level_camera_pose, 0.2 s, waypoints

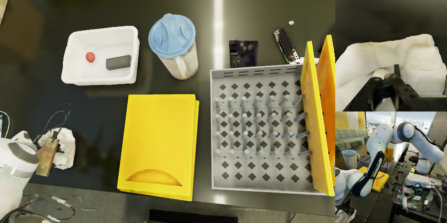R -689 843 54, 0 100 -2, -20 -2 -98, 50. Camera 906, -23 94 26, 97 24 0
R328711263500600498480498402050

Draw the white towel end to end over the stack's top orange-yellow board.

R330708257501600500478500403014
